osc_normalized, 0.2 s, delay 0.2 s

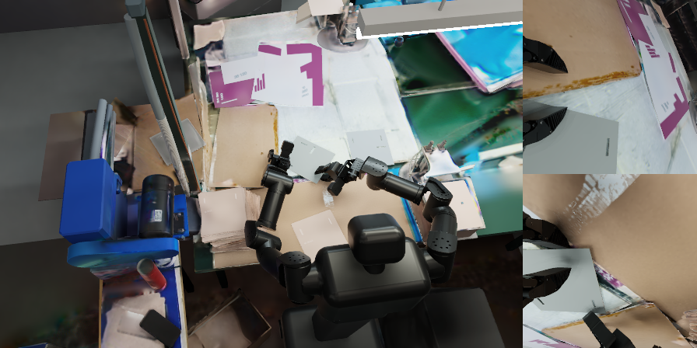R 567 -1 23, 39 47 -79, 50 61 61, 29. L 700 176 29, 78 -9 -62, -32 -91 -25, 51. Camera -310 390 1715, 47 -6 -88, -13 -99 0

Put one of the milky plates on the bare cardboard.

[0.004, 0.003, 0.011, 0.057, -0.048, -0.002, 0.48, 0.000, 0.000, 0.000, 0.000, 0.000, 0.000, -0.06]
